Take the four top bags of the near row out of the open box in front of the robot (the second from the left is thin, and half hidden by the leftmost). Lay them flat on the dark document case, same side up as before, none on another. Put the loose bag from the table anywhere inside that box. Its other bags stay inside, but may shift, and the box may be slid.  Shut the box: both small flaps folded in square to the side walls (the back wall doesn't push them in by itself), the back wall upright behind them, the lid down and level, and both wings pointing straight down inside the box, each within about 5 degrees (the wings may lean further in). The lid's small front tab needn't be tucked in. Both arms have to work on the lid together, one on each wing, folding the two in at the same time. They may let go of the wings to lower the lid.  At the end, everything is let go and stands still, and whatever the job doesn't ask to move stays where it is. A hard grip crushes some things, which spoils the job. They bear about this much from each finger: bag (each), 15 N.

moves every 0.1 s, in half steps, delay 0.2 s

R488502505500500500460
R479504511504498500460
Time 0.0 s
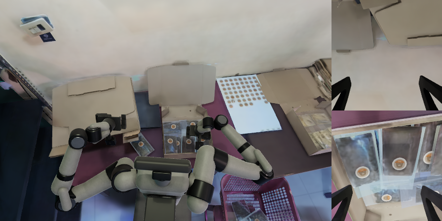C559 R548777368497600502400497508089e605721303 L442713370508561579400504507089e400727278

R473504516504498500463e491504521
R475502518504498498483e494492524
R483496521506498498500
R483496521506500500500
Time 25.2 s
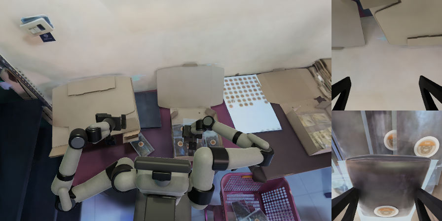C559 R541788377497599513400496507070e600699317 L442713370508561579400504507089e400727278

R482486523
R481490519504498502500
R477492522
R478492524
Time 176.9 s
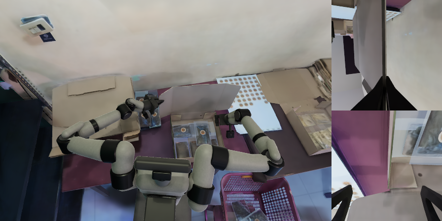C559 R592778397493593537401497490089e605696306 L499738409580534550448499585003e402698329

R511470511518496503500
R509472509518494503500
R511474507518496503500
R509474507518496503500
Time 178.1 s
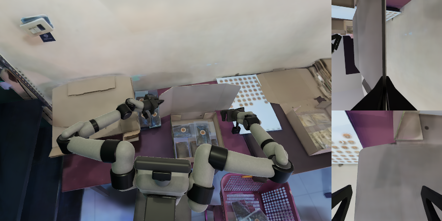C559 R597760406483569571402495481090e606685298 L499738409580534550448499585003e402698329

R510480505516496503500
R511478507518496503500
R510480505516496503500
R512480505516496503500
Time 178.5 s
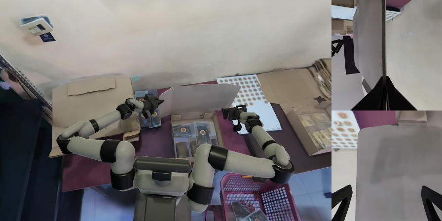C559 R598754408479558579403496477090e605684297 L499738409580534550448499585003e402698329

R512478505516496503500
R512480505516496503500
R510480505516496503500
R511480507516496503500
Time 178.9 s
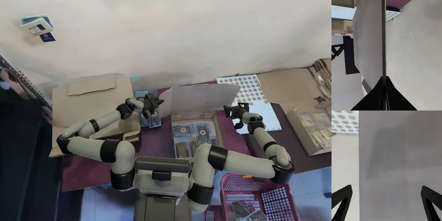C559 R600749410476546585403497475090e605684296 L499738409580534550448499585003e402698329

R509480507516496503500
R506488504510498503500
R499492510508498503500
R497490518510498503500
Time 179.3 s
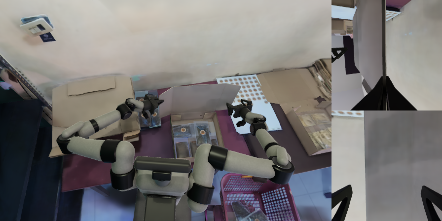C559 R603744412474536590404499473090e606685297 L499738409580534550448499585003e402698329

R496488524512496503500
R496482526512496501500
R497488516508498501500
R495496514
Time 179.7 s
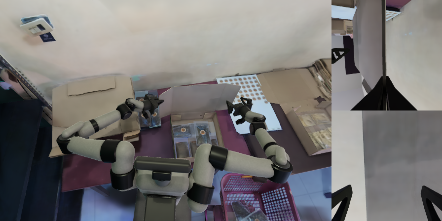C559 R602742415472529592404499471090e606688298 L499738409580534550448499585003e402698329

R493500519
R491502521
R493502517
R497500516
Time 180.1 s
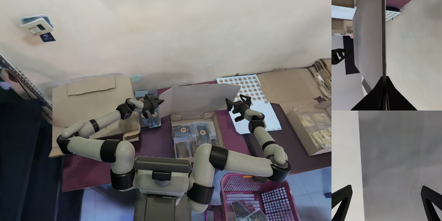C559 R601741419471526592404498471090e606691300 L499738409580534550448499585003e402698329

R499500514e506520502
R497500514e506522502
R494514502
R496524498
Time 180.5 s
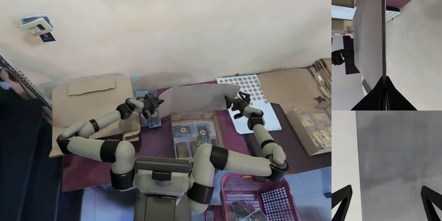C559 R600739423471524593404500470090e607694301 L499738409580534550447499585003e402698329

R494506506
R495504508
R495500510
R501496512
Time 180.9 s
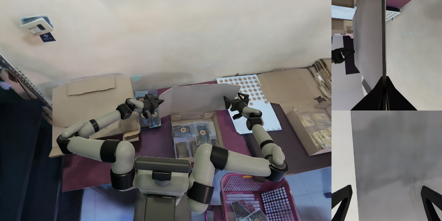C559 R599742423471527592405498470090e607696301 L499738409580534550447499585003e402698329

R501496512
R499496512
R497498510
R499498510
